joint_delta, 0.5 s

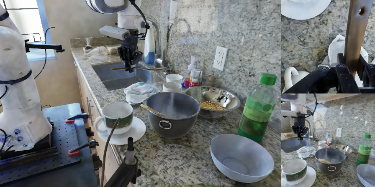R joints 6 -16 -2 -148 1 132 -19, 412 36 371, -2 3 -100, -36 93 3, 20. Camera 160 -680 631, 35 82 -45, 92 -39 0

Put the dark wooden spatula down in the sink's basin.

R556600546563529547483480
